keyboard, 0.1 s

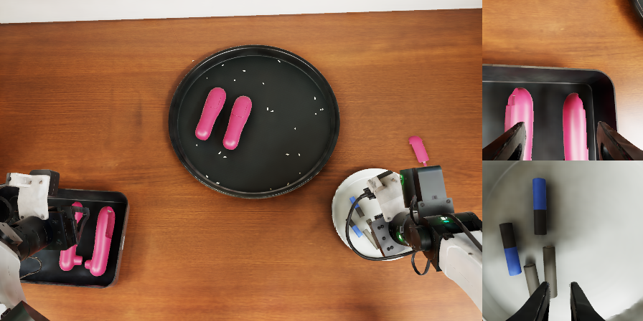R 240 878 217, -12 95 29, 91 -1 41, 15. L -331 821 229, 26 79 56, 96 -26 -8, 50. Camera 925, -3 93 37, 100 3 0

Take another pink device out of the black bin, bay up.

R> f7 s3 q1 L> a11 f7 s11 k2 q1 l2 x6
